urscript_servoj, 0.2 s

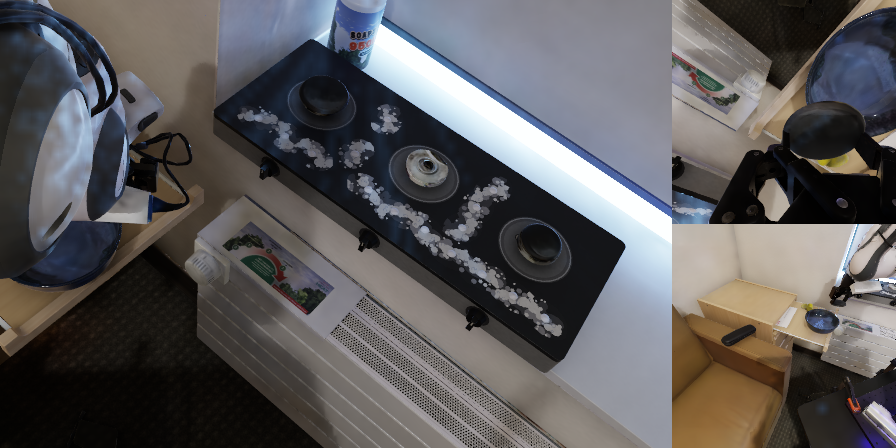R joints -21 24 10 -135 -10 172 1, 565 -90 100, 25 -1 -97, 9 100 1, 74. Camera -3 -211 885, 54 -21 -82, -10 -98 18
servoj([-0.3642, 0.4104, 0.1721, -2.3507, -0.1734, 2.9996, 0.0091])
rq_move(46)

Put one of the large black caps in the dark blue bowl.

servoj([-0.2943, 0.3989, 0.1466, -2.3715, -0.2102, 3.0097, 0.0389])
rq_move(160)
